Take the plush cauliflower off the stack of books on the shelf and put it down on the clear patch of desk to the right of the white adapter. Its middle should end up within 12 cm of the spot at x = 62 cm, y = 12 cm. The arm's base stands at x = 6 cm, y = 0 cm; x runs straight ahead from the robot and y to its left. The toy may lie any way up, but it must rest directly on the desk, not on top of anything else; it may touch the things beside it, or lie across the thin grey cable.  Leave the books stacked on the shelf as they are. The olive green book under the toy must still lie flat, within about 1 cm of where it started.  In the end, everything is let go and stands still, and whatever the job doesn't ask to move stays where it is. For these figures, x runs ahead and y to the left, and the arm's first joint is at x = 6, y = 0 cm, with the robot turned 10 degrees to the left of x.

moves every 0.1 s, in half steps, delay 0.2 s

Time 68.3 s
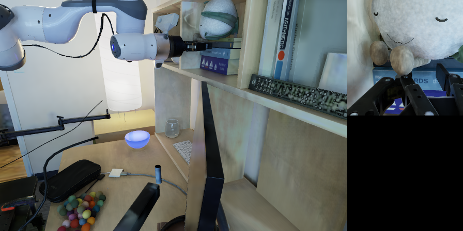C521 R532511466590499544544501410040e367505419

R513496500
R510492497502502504500e509514504
R508488498510502506500e508508503
R508484498513502507500
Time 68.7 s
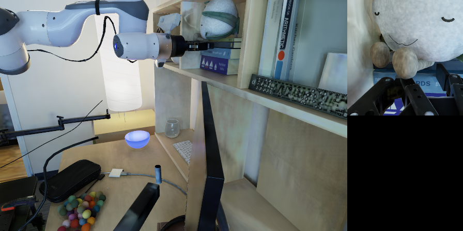C521 R533511467590500544544502410040e369508420

R506482499513502507500
R506480499507502505500
R506480499
R505486497
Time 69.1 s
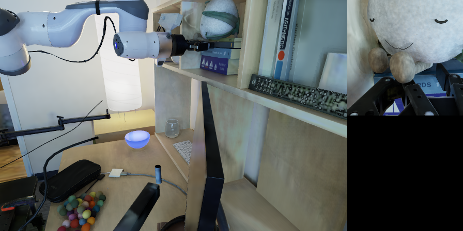C521 R534510467590500544543510410040e370508420

R503492496e504502498
R502496495e502502499
R502496495
R502496495
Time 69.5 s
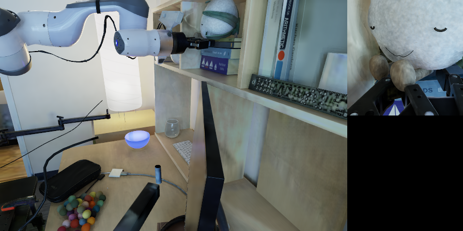C521 R534508467590500544544511411040e370508420

R501496497
hold
hold
R498502496
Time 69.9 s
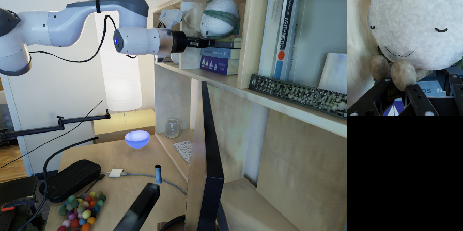C521 R534508467590501543543511410040e370509420

R495502494
R490502489
R487502487
R483502484
R479500481e466494513
R476500483e462494514
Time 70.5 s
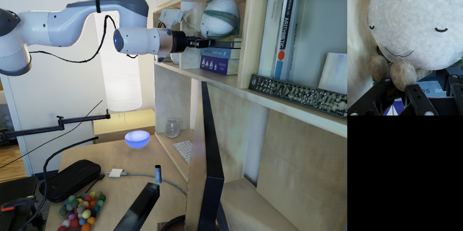C521 R534508466591501542542510410040e370509420

R474500484
R475502486
R475502486
R475500486
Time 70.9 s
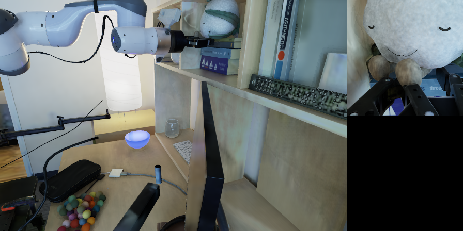C521 R533508464591501541541510409040e368508421

R475500486
R475498486504496498500e462496514
R474498484504496498500e462496514
R478498487504496498500
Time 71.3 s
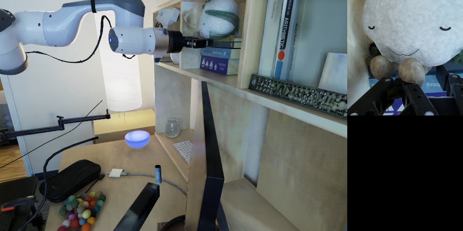C521 R532508462591501541541509409040e366508422

R480500492
R484504495498496496500
R487510496492496493500
R487514496487496491500
